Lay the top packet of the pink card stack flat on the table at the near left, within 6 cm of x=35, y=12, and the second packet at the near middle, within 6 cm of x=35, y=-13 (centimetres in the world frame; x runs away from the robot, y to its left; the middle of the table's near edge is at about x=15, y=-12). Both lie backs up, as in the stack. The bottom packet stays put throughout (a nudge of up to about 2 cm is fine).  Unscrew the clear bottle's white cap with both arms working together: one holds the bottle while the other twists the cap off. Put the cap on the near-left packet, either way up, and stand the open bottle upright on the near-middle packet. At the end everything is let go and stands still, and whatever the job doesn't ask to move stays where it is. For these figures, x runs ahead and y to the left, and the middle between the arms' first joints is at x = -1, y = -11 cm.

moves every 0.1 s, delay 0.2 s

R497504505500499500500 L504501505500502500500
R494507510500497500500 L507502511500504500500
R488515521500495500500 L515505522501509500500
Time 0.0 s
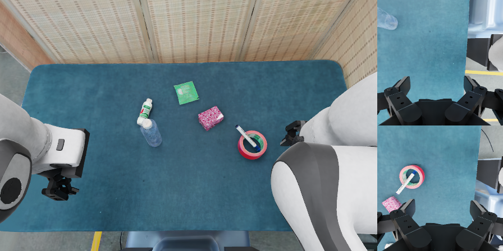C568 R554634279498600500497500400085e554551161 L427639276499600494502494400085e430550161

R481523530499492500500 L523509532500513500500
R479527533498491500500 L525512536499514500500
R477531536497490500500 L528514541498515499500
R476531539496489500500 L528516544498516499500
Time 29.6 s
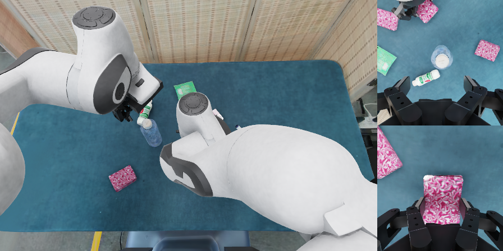C568 R499698307501600498510498400053e537553235 L459650326500600500439500421085e433545216

R487503462502515500490
R490508469502512500490
R493511475502510500490
R496512481501508500490
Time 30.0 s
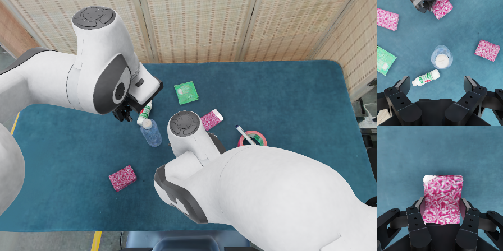C568 R494698297501600498495498400053e536551231 L459650326500600500439500421085e433545216

R498509488501506500490
R499510493501504500490
R499512497502503501490
R499514498
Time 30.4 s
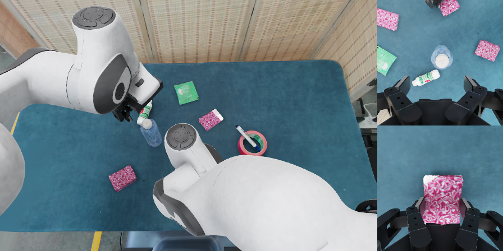C568 R493701290501600498486498401053e534551230 L459650326500600500439500421085e433545216

R499515498
R498513497
R498513498
R498512499
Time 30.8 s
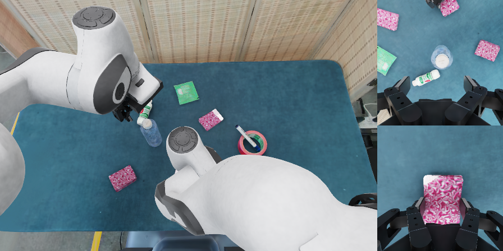C568 R493703290500600499484499401053e534552231 L459650326500600500439500421085e433545216

R498510499
R498507500
R498505500
R497504500
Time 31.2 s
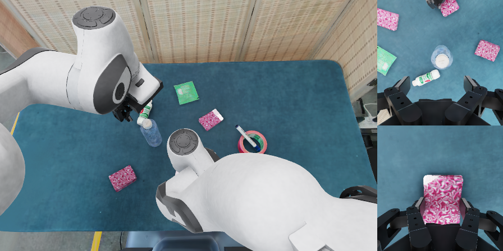C568 R493706289500600499484499401053e533553233 L459650326500600500439500421085e433545216

R497503500
R497503500
R498503500
R499503500
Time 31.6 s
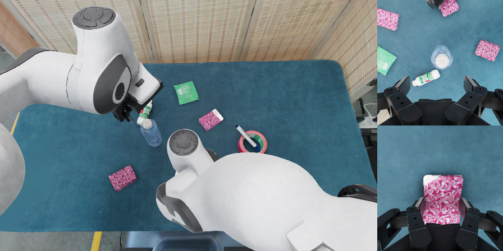C568 R493707289500600499483499401053e532553233 L459650326500600500439500421085e433545216

R501502500
hold
hold
hold
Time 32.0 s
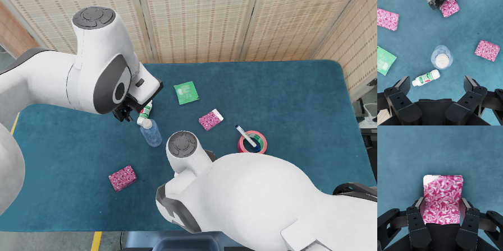C568 R492707289500600500483500401053e532554234 L459650326500600500439500421085e433545216

hold
hold
R500499500500500500532
R500499500500500500532
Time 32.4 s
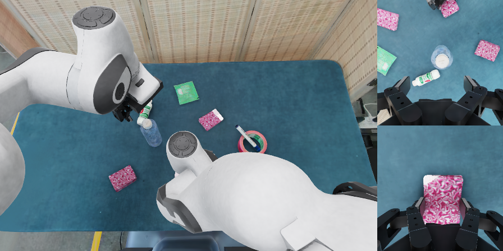C568 R492708289500600500484500401053e531554234 L459650326500600500439500421085e433545216

R500499500500500500532
R500499500500500500522
R500499500500500500510
hold
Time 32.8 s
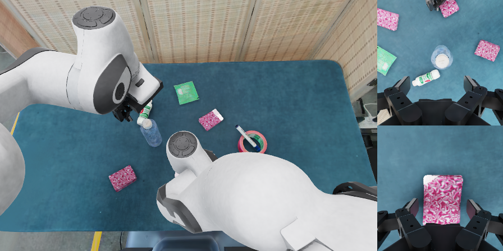C568 R492708289500600500484500401075e531554234 L459650326500600500439500421085e433545216

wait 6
R500493500
R500487500
R499471503500500503500
R498457504500501505500
R495454509501502512500
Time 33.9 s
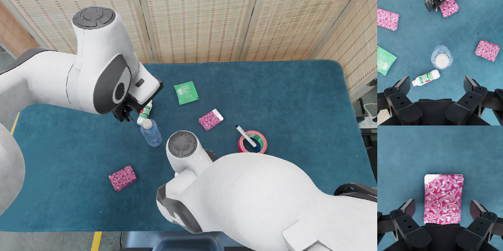C568 R492707289500600500484500401085e532554234 L459650326500600500439500421085e433545216

R494456512502502518500
R494467514504501522500
R495478515505501523500
R495486516506501523500
